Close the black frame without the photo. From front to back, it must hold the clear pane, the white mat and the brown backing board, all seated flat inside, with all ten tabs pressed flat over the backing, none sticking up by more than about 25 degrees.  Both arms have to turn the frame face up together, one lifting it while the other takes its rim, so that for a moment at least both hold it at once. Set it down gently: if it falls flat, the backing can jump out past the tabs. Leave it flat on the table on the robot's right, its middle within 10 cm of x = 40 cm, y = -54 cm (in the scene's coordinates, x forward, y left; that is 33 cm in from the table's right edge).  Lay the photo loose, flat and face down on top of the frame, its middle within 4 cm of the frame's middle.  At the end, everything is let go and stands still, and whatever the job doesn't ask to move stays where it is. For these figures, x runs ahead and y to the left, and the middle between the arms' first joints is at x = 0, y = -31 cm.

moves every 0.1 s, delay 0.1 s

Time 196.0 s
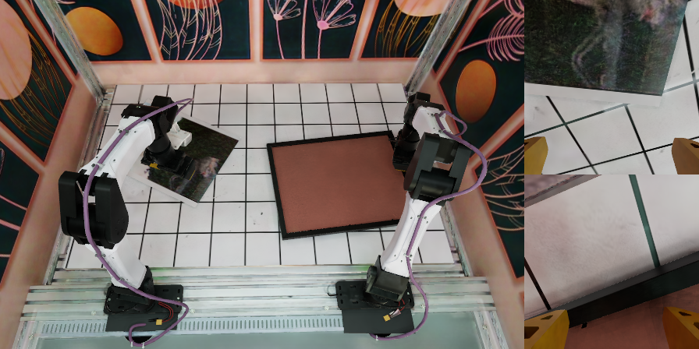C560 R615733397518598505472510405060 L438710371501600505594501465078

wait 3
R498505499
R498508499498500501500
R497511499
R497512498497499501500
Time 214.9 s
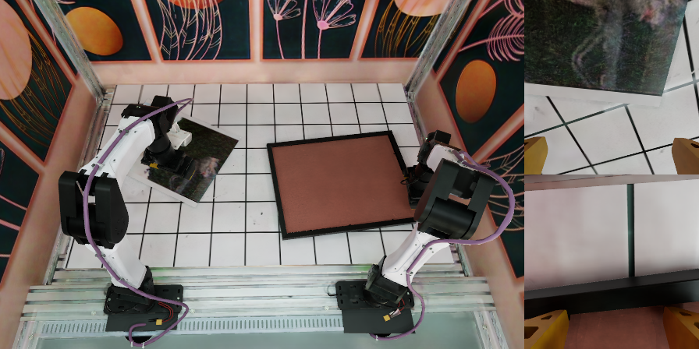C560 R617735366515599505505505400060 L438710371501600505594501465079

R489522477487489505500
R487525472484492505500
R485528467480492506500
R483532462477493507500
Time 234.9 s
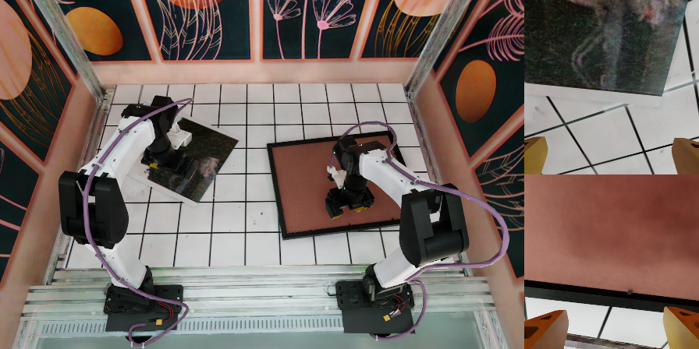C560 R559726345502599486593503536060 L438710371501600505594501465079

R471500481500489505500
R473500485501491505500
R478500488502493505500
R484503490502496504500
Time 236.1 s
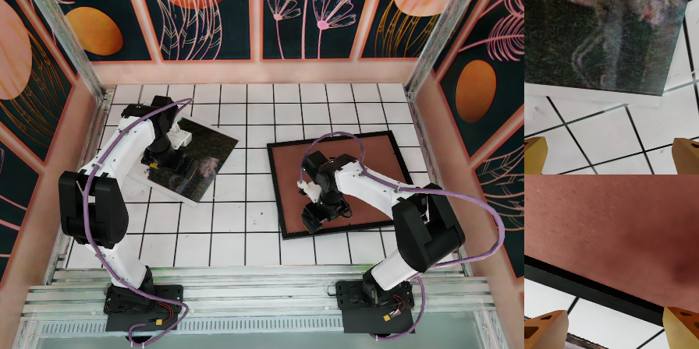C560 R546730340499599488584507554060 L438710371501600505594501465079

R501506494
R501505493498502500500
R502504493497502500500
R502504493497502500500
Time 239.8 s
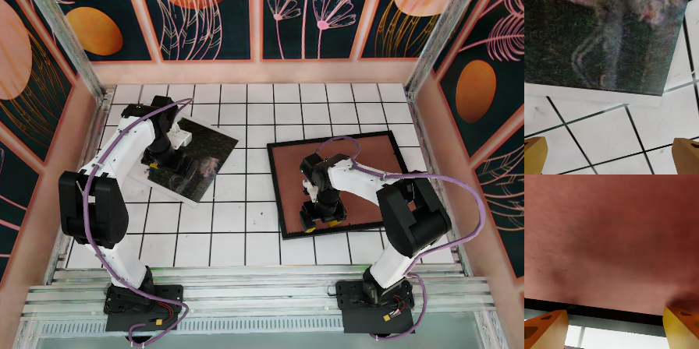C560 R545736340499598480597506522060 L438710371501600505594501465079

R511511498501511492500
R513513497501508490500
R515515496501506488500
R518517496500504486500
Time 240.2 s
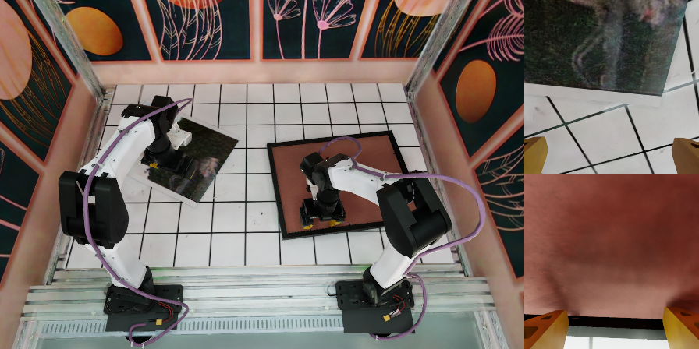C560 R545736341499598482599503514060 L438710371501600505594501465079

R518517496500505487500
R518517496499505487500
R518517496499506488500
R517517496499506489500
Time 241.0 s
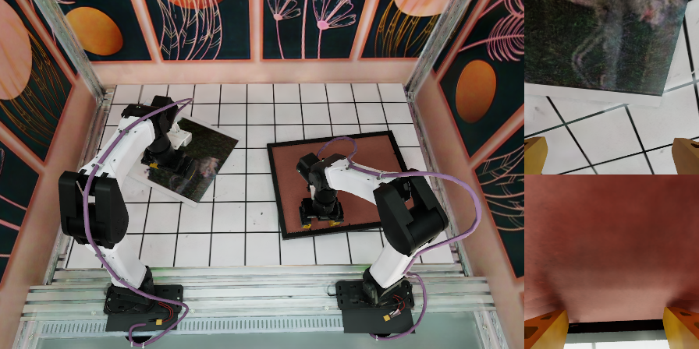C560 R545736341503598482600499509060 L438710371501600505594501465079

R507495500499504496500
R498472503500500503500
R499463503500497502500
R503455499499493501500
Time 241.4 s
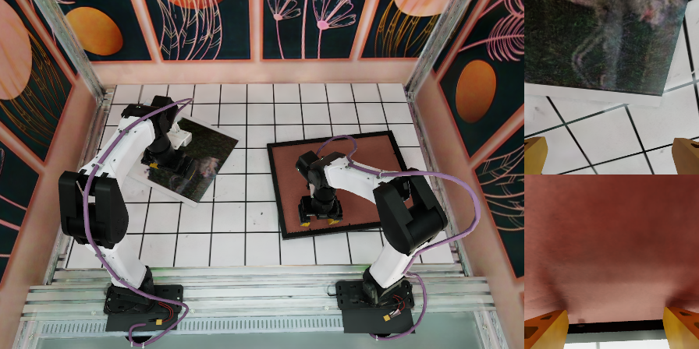C560 R542733345501599485600501510060 L438710371501600505594501465079

R507464488497488499500
R508473482496482499500
R505482481497478501500
R502486484498475502500
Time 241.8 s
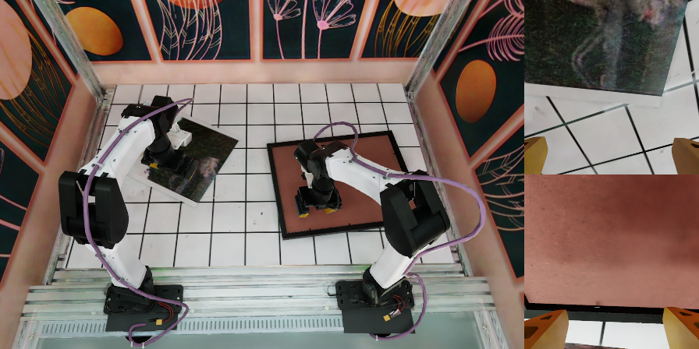C560 R541727347500599487597503523060 L438710371501600505594501465079

R498487486500473503500
R497488487501472504500
R495488489502472505500
R494489491503472506500
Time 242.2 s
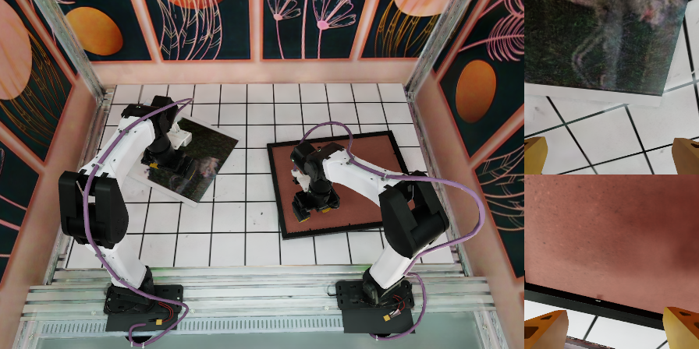C560 R539727346500599487588506548060 L438710371501600505594501465079

R493490493503472506500
R493491493504472506500
R493491493504471506500
R492492493504471506500
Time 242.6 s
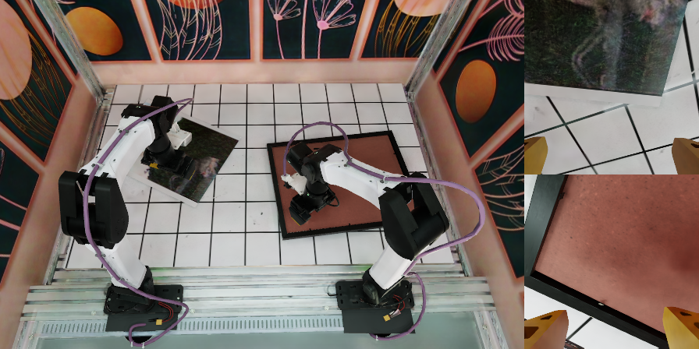C560 R535727347497600491571508570060 L438710371501600505594501465079

R492492492504471506500
R492492492504472506500
R493493491504472506500
R493493491503472506500
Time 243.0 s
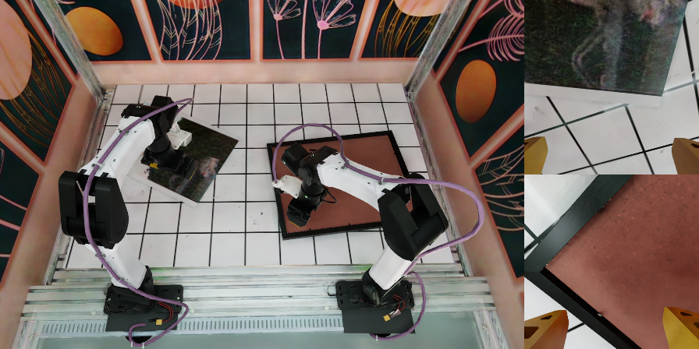C560 R532727348495600495549507587060 L438710371501600505594501465079

R493494490503471506500
R492494489503471506500
R492495489504471506500
R492495489504471505500
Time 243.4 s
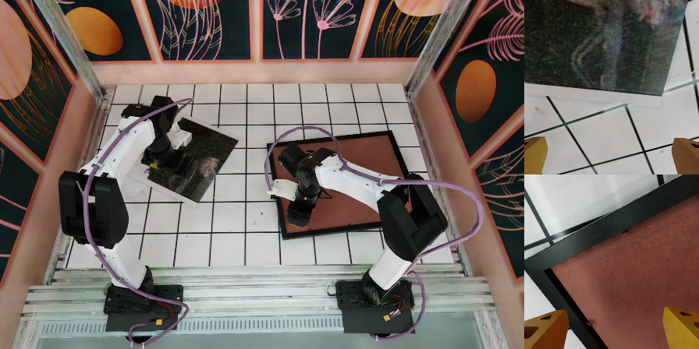C560 R528727349491600498523504597060 L438710371501600505594501465079

R492495489504471505500
R491494490504471505500
R491495490504471505500
R492495489504471505500
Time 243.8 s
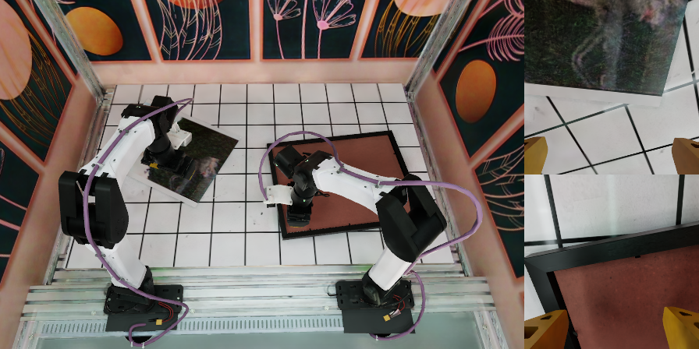C560 R524728349488599501495498600060 L438710371501600505594501465079

R492496489504471505500
R492496488504471505500
R492496489504472505500
R491497489504472505500
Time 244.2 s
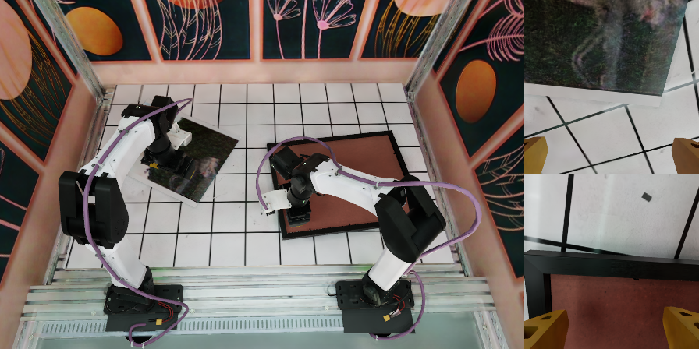C560 R520728350484599503469492595060 L438710371501600505594501465079

R494500489503477504500
R496503488502482503500
R499504487500488502500
R501505487498493502500
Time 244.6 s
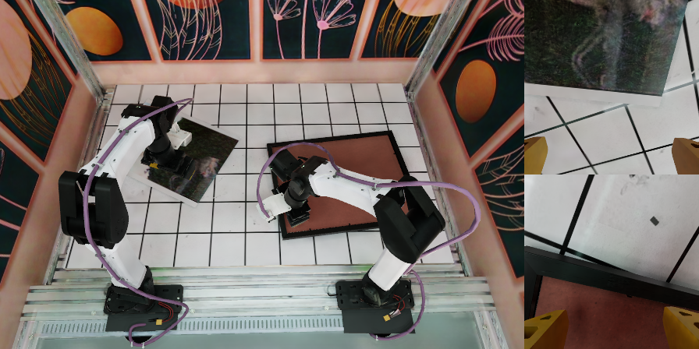C560 R518729350481598505452486586060 L438710371501600505594501465079

R502506488497496501500
R503508487497498501500
R504509487496498501500
R504508487496499500500
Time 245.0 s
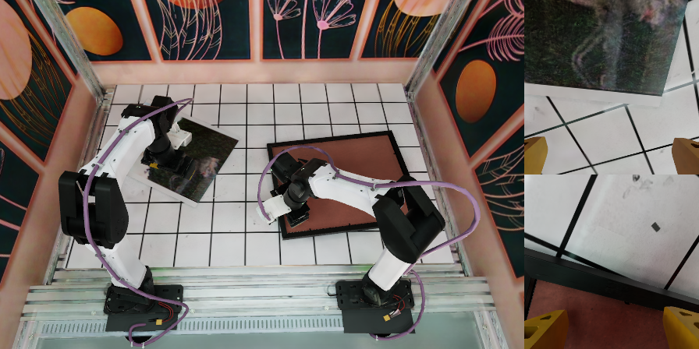C560 R518730350480598506449484585060 L438710371501600505594501465079

R504505487495499500500
R504504487495499500500
R505504486495499499500
R505504486495500499500
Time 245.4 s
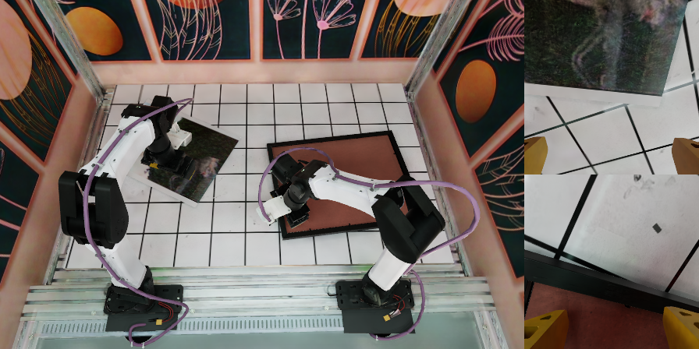C560 R517731350479598507449483584060 L438710371501600505594501465079

R505504486495500499500
R504504487495500500500
R502501491497500500500
R502499494
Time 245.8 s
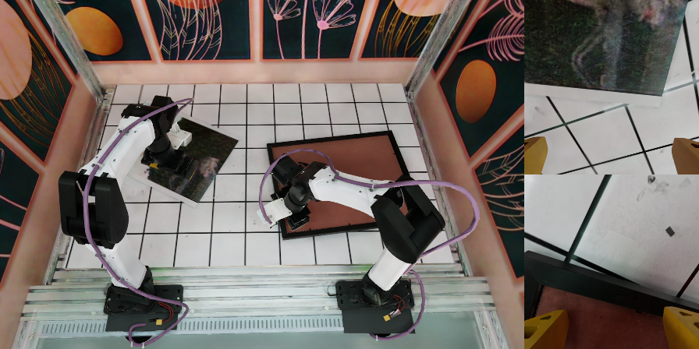C560 R518732348480598503448486585060 L438710371501600505594501465079

R501498497
R502498498
R502497499
R502498499
R502498499
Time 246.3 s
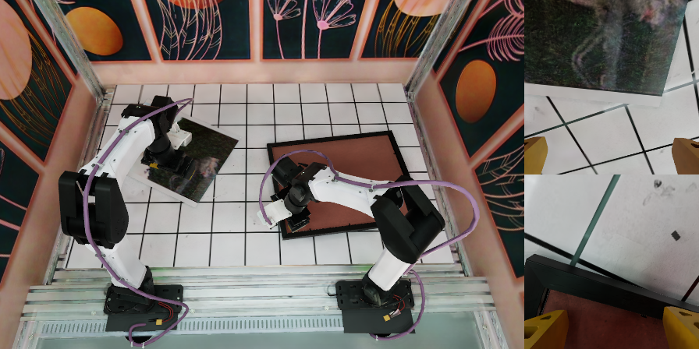C560 R518732347480598503448487585060 L438710371501600505594501465079

R501498499
R501498500
R501498500
hold
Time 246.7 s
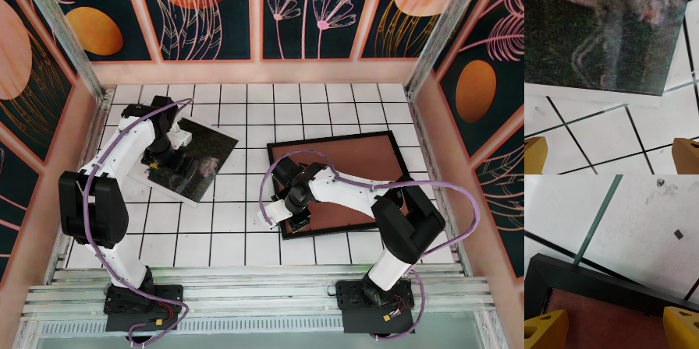C560 R518732347480598502449487585060 L438710371501600505594501465079

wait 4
R499504500499499499500
R497506500498499498500
R497509500497499498500
R496509501497499498500
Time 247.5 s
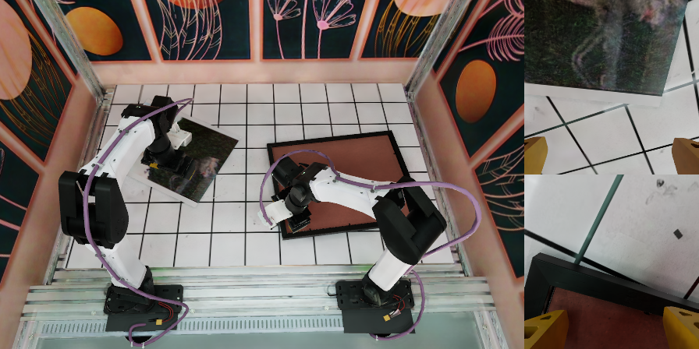C560 R518732346480598502448487585060 L438710371501600505594501465079

R497512500497499497500
R499513500496499496500
R499513499496499496500
R499511500497499497500
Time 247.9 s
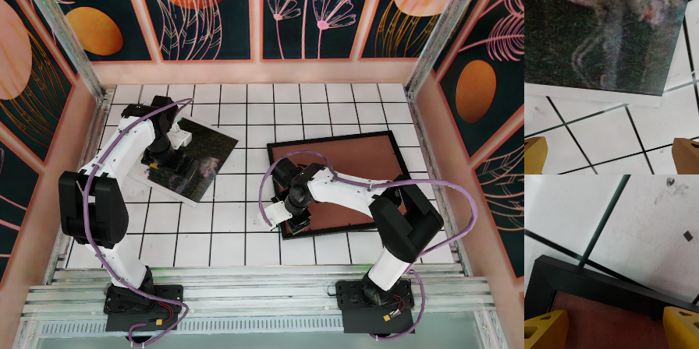C560 R519734346482598500448491585060 L438710371501600505594501465079

R498508501498499498500
R497506502
R497506502
R497506502
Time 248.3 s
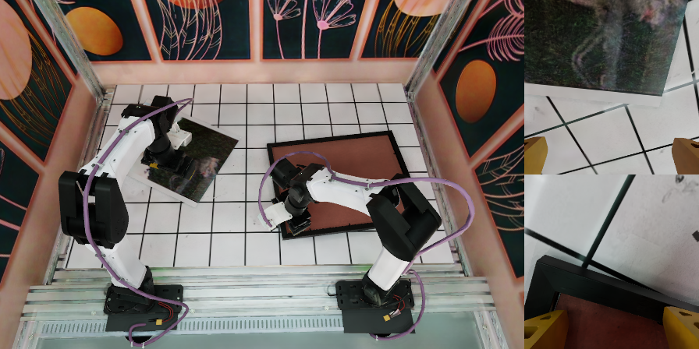C560 R519735345483599499448492585060 L438710371501600505594501465079

R497505502
R497503502
R499503501
R500503500
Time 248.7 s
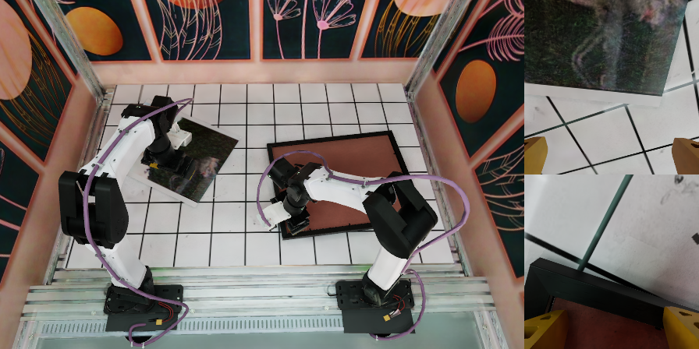C560 R518735346483599499448492585060 L438710371501600505594501465079

R500503500
R501503499
R503504498499506499500
R505506496498512498500
R507507494497518497500
R510509493496521496500
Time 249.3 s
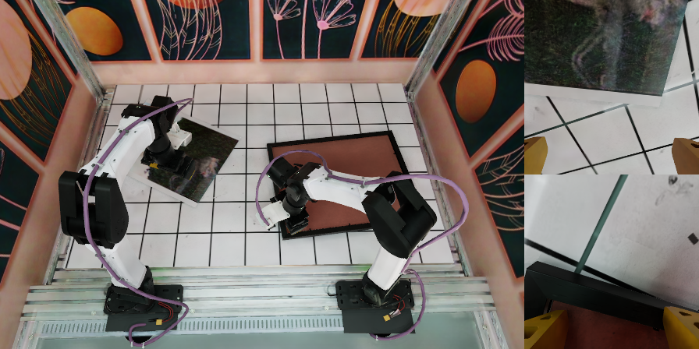C560 R518735346483599499453493588060 L438710371501600505594501465079

R513510491496523495500
R514511490496525495500
R515513488495527495500
R516514486495527495500
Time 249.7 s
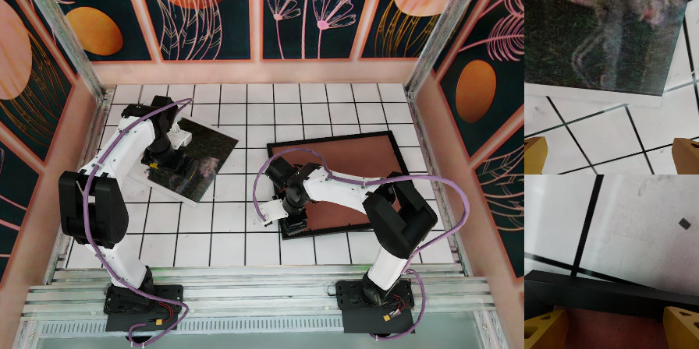C560 R519735346485599501468494594060 L438710371501600505594501465079

R516516485493523495500
R515516485493516495500
R517519481490511493500
R521522477487508491500
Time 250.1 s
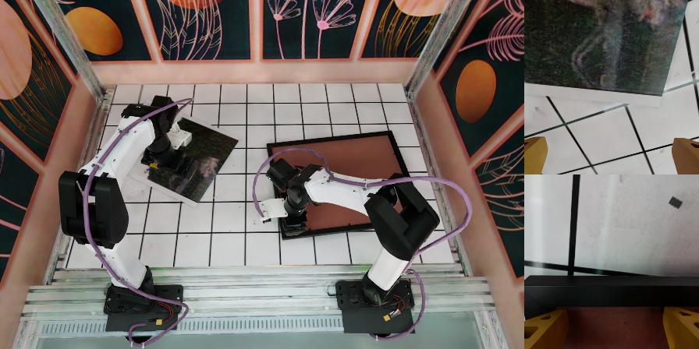C560 R520735346486599502482496598060 L438710371501600505594501465079

R524525473484507490500
R528528469481507488500
R528528469481508488500
R527528468481508489500
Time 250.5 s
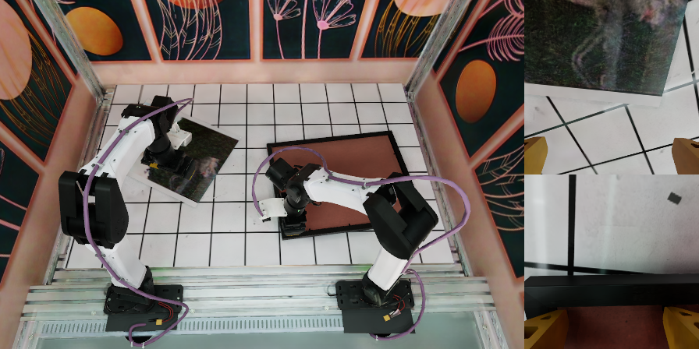C560 R520735346488599501484497599060 L438710371501600505594501465079

R527527468482510489500
R528527468482511489500
R528526468482511489500
R527526468482510490500
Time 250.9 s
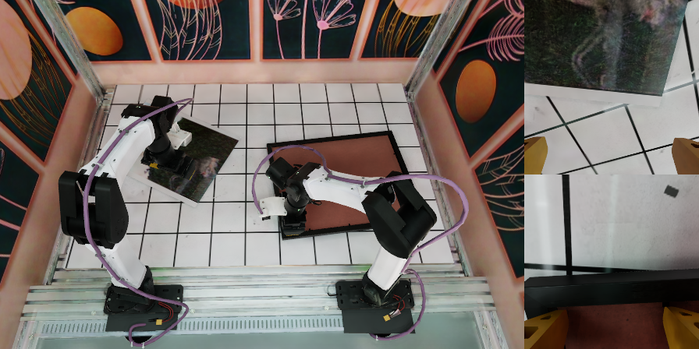C560 R521736346489599498491501600060 L438710371501600505594501465079

R527524468483508490500
R526524469484508491500
R516509479489504496500
R506495489495501501500
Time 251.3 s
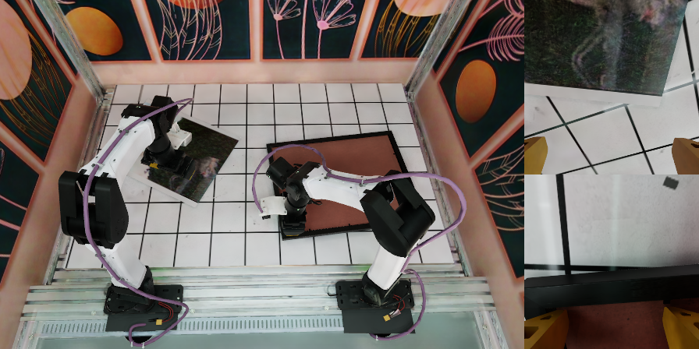C560 R521736346489599498493501600060 L438710371501600505594501465079

R497481499500499506500
R488467510505497511500
R492459509503494509500
R497453511503492506500
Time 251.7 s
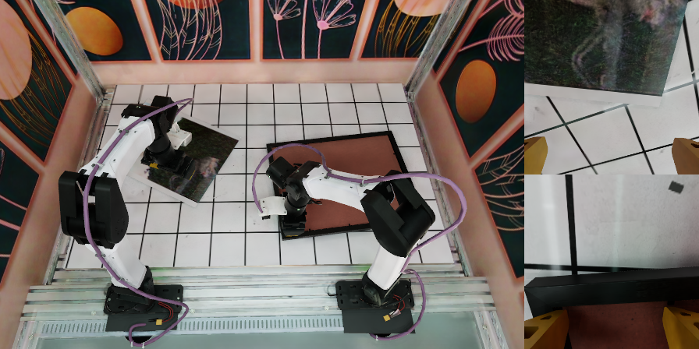C560 R520734346486599497490502600060 L438710371501600505594501465079

R500462522503489504500
R502475531503486502500
R502486533503486501500
R500497537503485500500
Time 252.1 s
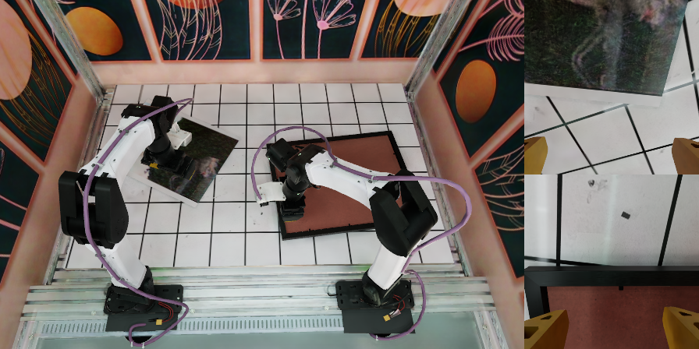C560 R517724356483598500480497598060 L438710371501600505594501465079

R500500537503484500500
R498499543504483501500
R499496533504487502500
R499497533504487502500
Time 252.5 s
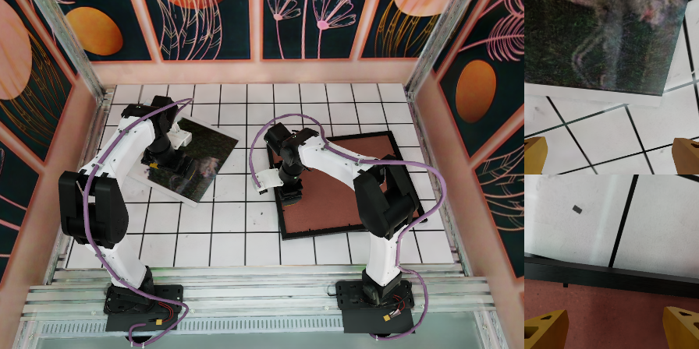C560 R515726368483599500466494594060 L438710371501600505594501465079

R499498531503487501500
R498498535504487502500
R500499531503489501500
R504497518502492501500
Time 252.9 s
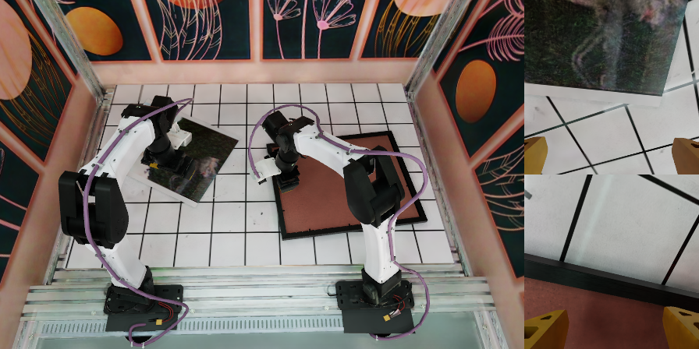C560 R513727377482598501455491589060 L438710371501600505594501465079

R503499514501494501500
R504500512501495501500
R503502515501496501500
R504502515501496501500
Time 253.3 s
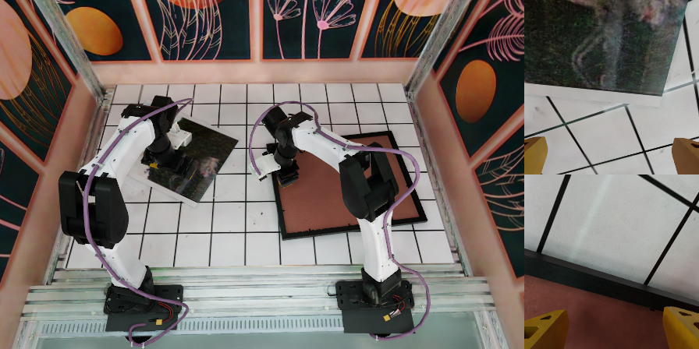C560 R512728381482598501450490586060 L438710371501600505594501465079

R504500512
R504500508
R505502505
R505504505
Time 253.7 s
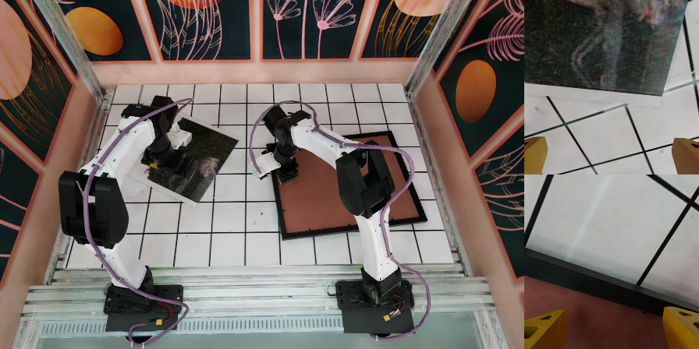C560 R512730382482598501447489584060 L438710371501600505594501465079

R504507505
R504507505
R504505505
R505504505
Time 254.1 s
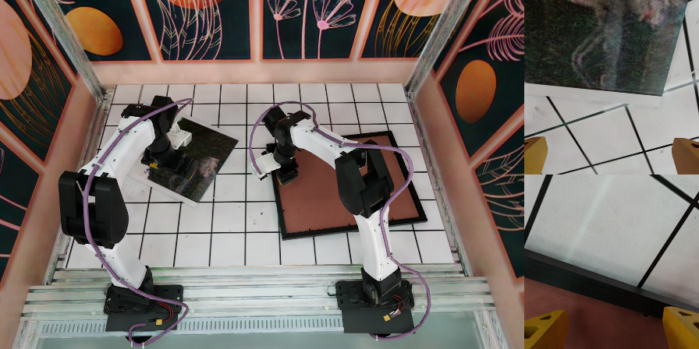C560 R512731382482598501447490584060 L438710371501600505594501465079

R505503505
R505503505
R505503504
R504503504
R502501502
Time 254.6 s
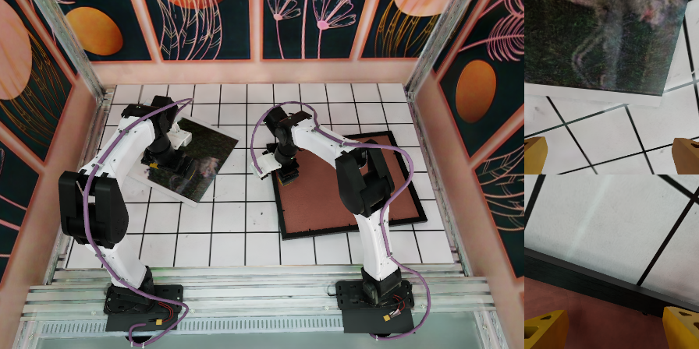C560 R513732383482598501448489585060 L438710371501600505594501465079

hold
hold
hold
hold
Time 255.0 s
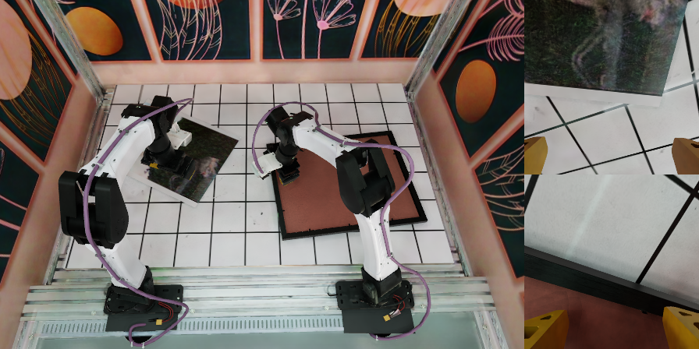C560 R513732384481598501448489585060 L438710371501600505594501465079

R499503499499500499500
R498506499
R498509499498499499500
R498508499
R498509498498500498500
R499508498498500498500
R500508497498500498500
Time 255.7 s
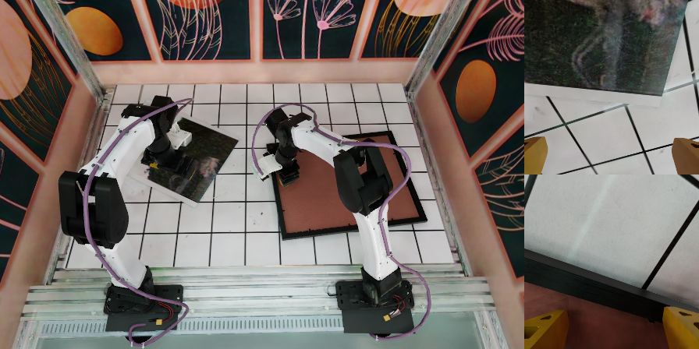C560 R513734383482598499448491585060 L438710371501600505594501465079

R500508497498500498500
R500506497
R500505498
R500504498
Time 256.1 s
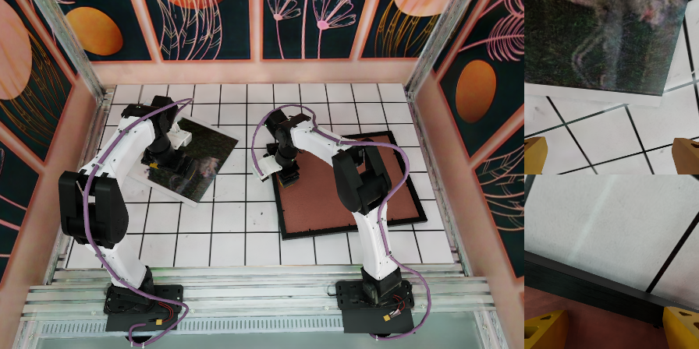C560 R513735383482598498448492585060 L438710371501600505594501465079

R499504498
R500504498
R500504498
R500504498
R500504498
R501503499
R501503499
R501503499
R501503499
R501503499
R503505498498506498500
R504506496497513497500
R506508495496518497500
R508509494496522496500
R510511492496523495500
